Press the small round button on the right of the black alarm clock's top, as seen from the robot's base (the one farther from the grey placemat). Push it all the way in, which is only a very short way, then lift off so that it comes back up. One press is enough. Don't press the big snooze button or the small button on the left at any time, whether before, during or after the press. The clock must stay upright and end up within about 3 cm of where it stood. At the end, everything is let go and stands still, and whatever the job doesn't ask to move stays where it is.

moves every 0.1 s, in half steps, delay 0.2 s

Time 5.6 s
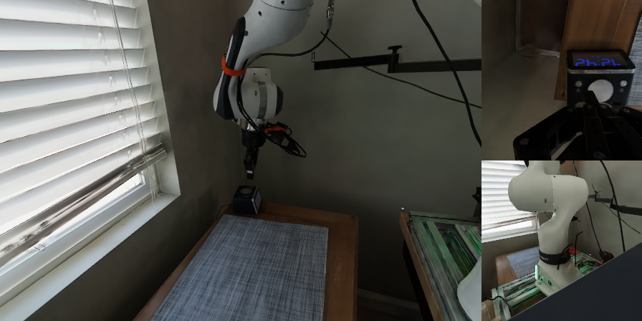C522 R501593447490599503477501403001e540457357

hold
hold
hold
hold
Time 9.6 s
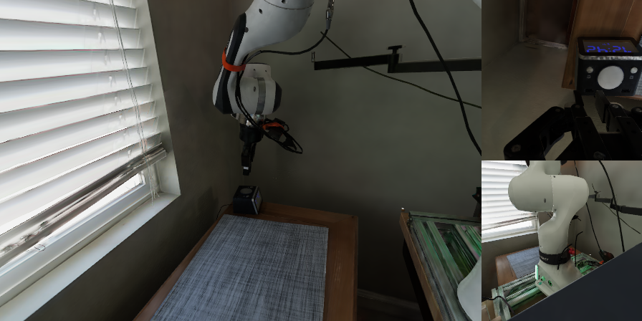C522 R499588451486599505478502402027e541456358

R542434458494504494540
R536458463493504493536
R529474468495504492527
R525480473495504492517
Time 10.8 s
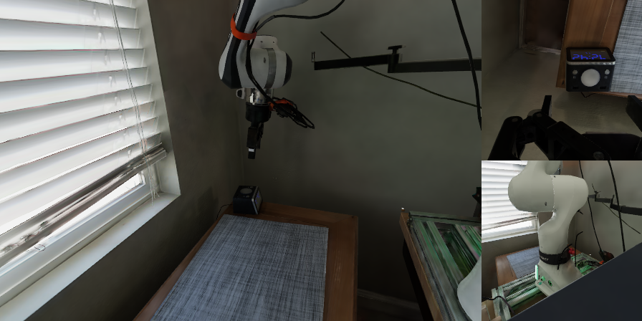C522 R506573446488599503477500403088e547444351

R498506504
R496504505
R496504505
R496504505
R497504507
R497504507
R497504507
R497504507
R497504507
R497502507
R496502505
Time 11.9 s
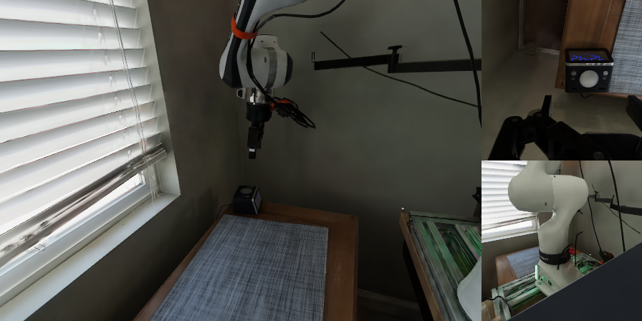C522 R506573445489599502477500403088e547444351

R498500504
hold
hold
hold
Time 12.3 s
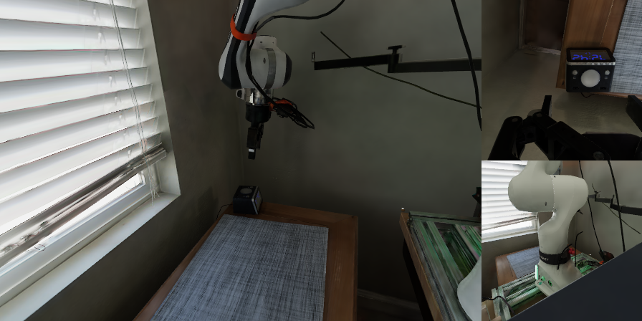C522 R506574446489599502477500403088e547445351

hold
hold
hold
hold
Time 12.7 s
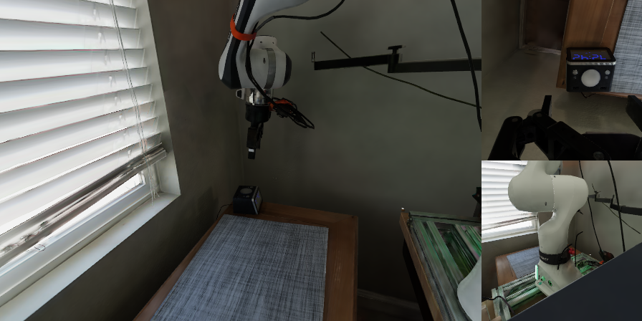C522 R505574446489599503478500403088e547445351

done
